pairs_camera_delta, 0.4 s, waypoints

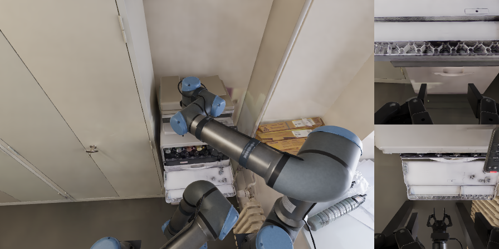R 15 50 914, 0 69 72, 99 -7 7, 70. L 38 558 1135, -8 -13 99, 99 -7 7, 52. Camera 983, 0 -69 -72

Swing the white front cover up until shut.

R: position x=+0 y=+0 z=+0 rotation rx=+0.0 ry=+0.0 rz=-0.1 | L: position x=-3 y=-4 z=+28 rotation rx=+0.0 ry=-0.1 rz=+0.1 grip=+1
